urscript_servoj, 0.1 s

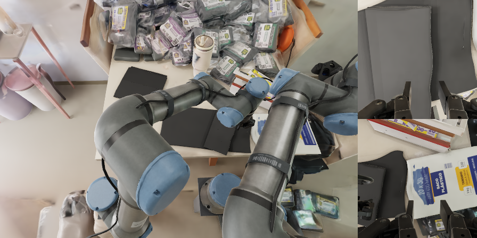R joints -122 -69 -115 -74 98 -20, 280 -509 318, 26 0 -97, -19 -98 -5, 35. L joints -139 -112 -97 -61 91 -26, 295 -318 120, 1 0 -100, -40 -92 0, 36. Camera -95 -39 964, 46 -2 -89, -3 -100 1
servoj([-2.1336, -1.1962, -2.0019, -1.2889, 1.7121, -0.3538]) # right
rq_move(152) # right
servoj([-2.4255, -1.9492, -1.7003, -1.0599, 1.5806, -0.4513]) # left
rq_move(149) # left

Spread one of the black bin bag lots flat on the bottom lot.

rq_move(153) # right
servoj([-2.4256, -1.9711, -1.7039, -1.0420, 1.5734, -0.4515]) # left
rq_move(151) # left
